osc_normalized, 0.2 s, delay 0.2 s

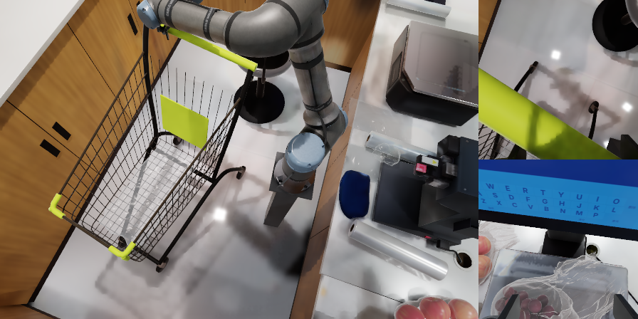R 380 -385 411, 48 1 -88, 1 -100 0, 87. L -556 739 160, 0 0 -100, 95 31 1, 88. Camera -113 -96 1048, -9 39 -92, 97 23 0

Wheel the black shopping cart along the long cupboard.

[0.000, 0.000, 0.000, 0.000, 0.000, 0.000, -0.99, -0.048, -0.029, -0.004, 0.007, -0.009, 0.012, -1.00]
